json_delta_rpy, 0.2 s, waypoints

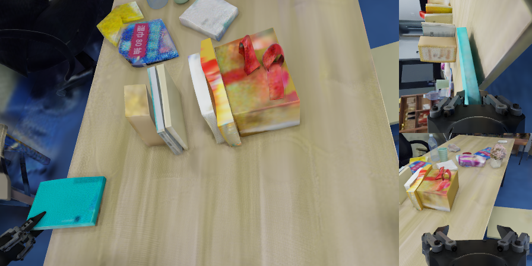R 298 -451 260, 75 30 -58, 37 -93 -1, 90. L 288 396 22, 82 -53 -23, -19 12 -97, 25. Camera 133 -212 710, 46 26 -85, 6 -96 -26

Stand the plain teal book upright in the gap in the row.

{"left": {"position": {"x": -1.5, "y": -0.7, "z": 26.6}, "rotation": {"roll": 0.3, "pitch": 0.4, "yaw": -0.4}, "grip": 0.00}}
